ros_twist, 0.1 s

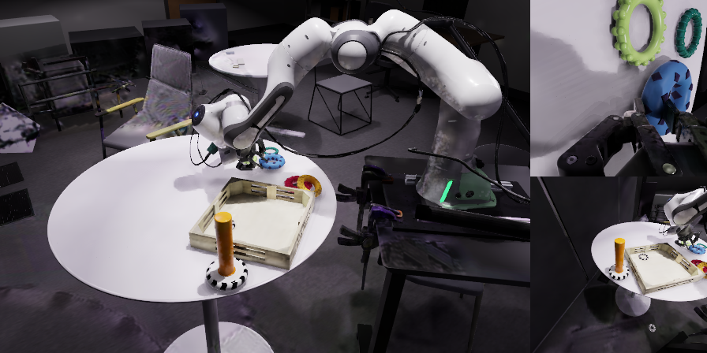R 576 -173 23, -50 -48 -72, -51 -51 69, 28. Camera 405 1069 741, 11 -84 -53, -99 -13 0

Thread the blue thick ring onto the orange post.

twist: {linear: {x: -0.001, y: 0.003, z: 0.007}, angular: {x: 0.00, y: 0.00, z: 0.00}}
gripper: {position: 0.008}
